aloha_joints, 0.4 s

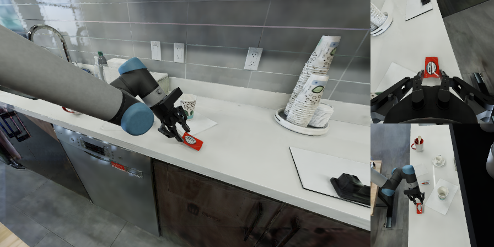R joints -208 -67 109 -157 -116 68, 583 -277 50, 15 -57 -81, -96 12 -26, 43. Camera 155 -443 385, 79 30 -53, 37 -93 3
[-3.624, -1.176, 1.898, -2.747, -2.024, 1.184, 0.50]

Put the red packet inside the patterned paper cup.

[-3.627, -1.187, 1.902, -2.739, -2.013, 1.192, 0.03]
